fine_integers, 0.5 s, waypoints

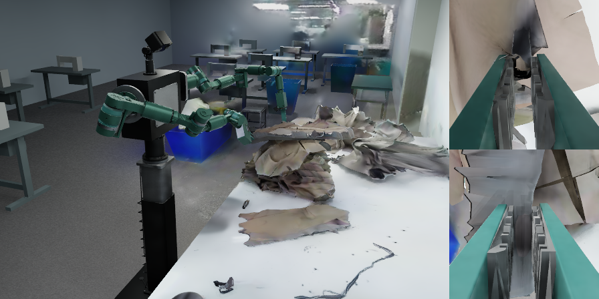R 380 292 340, 18 77 -61, 40 -63 -67, 10. L 494 614 365, 22 -17 -96, -9 98 -19, 10. Camera 949 -1676 1015, -32 88 -34, 94 34 0
38007,29248,33960,-22344,-3698,-4254,1020,49383,61423,36451,-1589,29105,-2639,975

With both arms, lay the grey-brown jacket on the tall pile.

37900,29014,30869,-22187,-3741,-4227,0,49429,61663,34151,-1421,29207,-2717,0
